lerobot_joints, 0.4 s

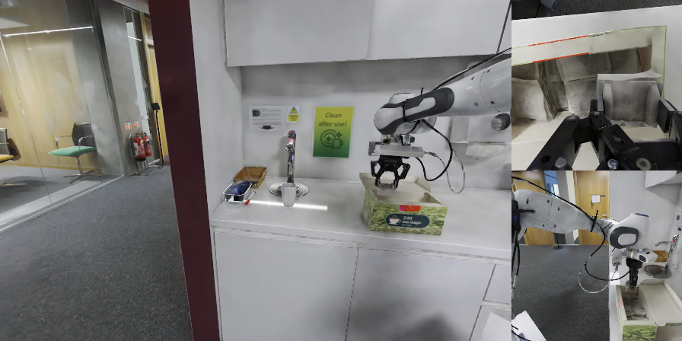R joints -27 13 -4 -99 3 111 24, 537 -316 164, 1 3 -100, 83 55 2, 55. Camera 143 636 535, 75 -58 -31, -62 -78 -2
{"j1.pos": -27.3, "j2.pos": 12.6, "j3.pos": -4.4, "j4.pos": -98.9, "j5.pos": 3.0, "j6.pos": 111.3, "j7.pos": 23.7, "grip.pos": 62}

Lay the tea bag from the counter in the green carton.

{"j1.pos": -28.8, "j2.pos": 14.3, "j3.pos": -4.7, "j4.pos": -107.2, "j5.pos": 1.7, "j6.pos": 121.7, "j7.pos": 14.6, "grip.pos": 17}
